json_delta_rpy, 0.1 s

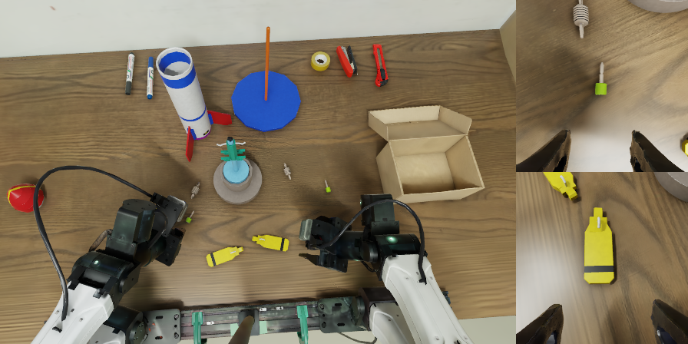R 157 -138 68, 19 69 -70, 97 -25 1, 54. L 203 160 73, 43 -25 -87, -50 -87 1, 34. Camera 54 -25 835, 34 -2 -94, -7 -100 0

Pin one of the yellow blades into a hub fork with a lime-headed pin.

{"right": {"position": {"x": -0.4, "y": 0.1, "z": -0.1}, "grip": 0.56}, "left": {"grip": 0.36}}
